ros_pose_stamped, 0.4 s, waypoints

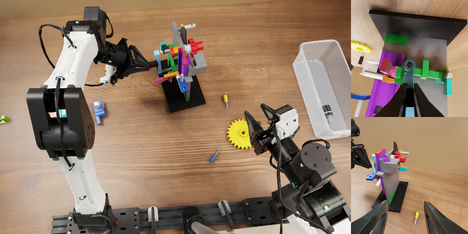R 216 -166 240, 93 35 -14, 36 -93 0, 43. L 420 104 154, 6 -71 -70, 97 21 -13, 9. Camera -41 47 891, 37 -2 -93, -8 -100 -1
right_pose: {position: {x: 0.2159, y: -0.1660, z: 0.2404}, orientation: {x: -0.741, y: -0.135, z: -0.646, w: 0.120}}
right_gripper: {position: 0.0434}
left_pose: {position: {x: 0.4203, y: 0.1036, z: 0.1535}, orientation: {x: 0.559, y: 0.732, z: -0.288, w: 0.261}}
left_gripper: {position: 0.0094}

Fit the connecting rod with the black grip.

right_pose: {position: {x: 0.2160, y: -0.1662, z: 0.2403}, orientation: {x: -0.741, y: -0.136, z: -0.646, w: 0.120}}
right_gripper: {position: 0.0438}
left_pose: {position: {x: 0.4206, y: 0.1023, z: 0.1523}, orientation: {x: 0.559, y: 0.730, z: -0.289, w: 0.267}}
left_gripper: {position: 0.0000}
